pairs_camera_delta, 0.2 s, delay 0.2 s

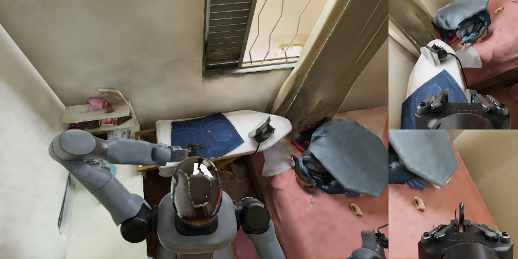R 899 502 1007, 76 -5 65, 64 -13 -76, 7. L 57 121 1124, 70 4 71, 3 100 -8, 34. Camera 1485, 0 -55 -83

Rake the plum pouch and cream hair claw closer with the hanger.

R: position x=+42 y=+102 z=+14 rotation rx=-17.9 ry=+5.3 rz=+1.3 grip=-7 | L: position x=+0 y=+0 z=+0 grip=+1
